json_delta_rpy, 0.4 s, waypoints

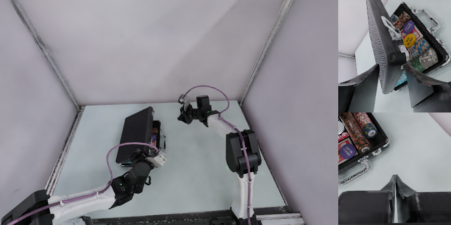R 527 -105 125, 48 74 -48, 83 -55 -1, 0. L 293 91 154, 94 -17 -29, -33 -65 -69, 46. Camera -79 -14 869, 66 -3 -75, -5 -100 0

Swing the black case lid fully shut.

{"right": {"position": {"x": 0.0, "y": -0.1, "z": -0.9}, "rotation": {"roll": -0.1, "pitch": 0.0, "yaw": -0.1}}, "left": {"position": {"x": 2.6, "y": -29.2, "z": -34.5}, "rotation": {"roll": 17.7, "pitch": -2.2, "yaw": -6.1}, "grip": 0.54}}
